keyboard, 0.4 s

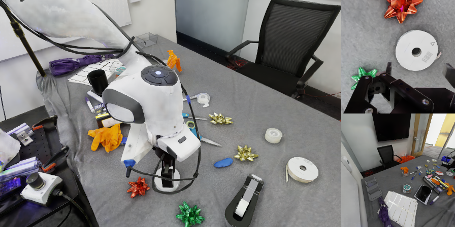R -37 536 332, -1 100 0, 9 0 100, 88. Camera 590, -5 66 75, 100 7 0

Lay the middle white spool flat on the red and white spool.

-
